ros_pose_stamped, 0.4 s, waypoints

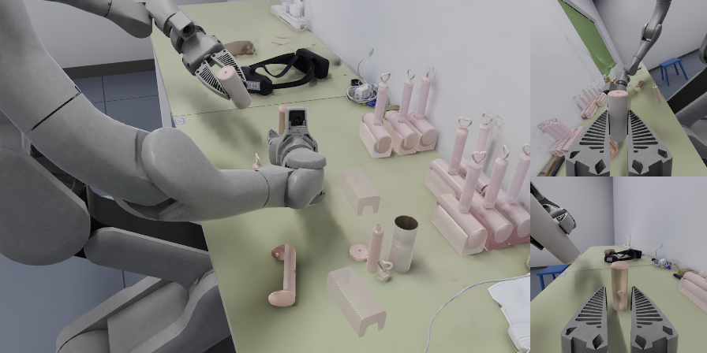R 542 167 58, 23 93 -30, 97 -24 -1, 56. L 430 213 174, 30 -92 -26, -87 -15 -47, 41. Camera 161 -839 677, 26 78 -57, 95 -31 0
right_pose: {position: {x: 0.5416, y: 0.1668, z: 0.0583}, orientation: {x: -0.637, y: -0.493, z: -0.466, w: 0.367}}
right_gripper: {position: 0.0562}
left_pose: {position: {x: 0.4301, y: 0.2129, z: 0.1741}, orientation: {x: 0.505, y: -0.614, z: 0.566, w: 0.219}}
left_gripper: {position: 0.0408}

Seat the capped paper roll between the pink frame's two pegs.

right_pose: {position: {x: 0.5455, y: 0.1736, z: 0.0575}, orientation: {x: -0.635, y: -0.495, z: -0.467, w: 0.365}}
right_gripper: {position: 0.0583}
left_pose: {position: {x: 0.4303, y: 0.2129, z: 0.1743}, orientation: {x: 0.504, y: -0.614, z: 0.566, w: 0.218}}
left_gripper: {position: 0.0251}
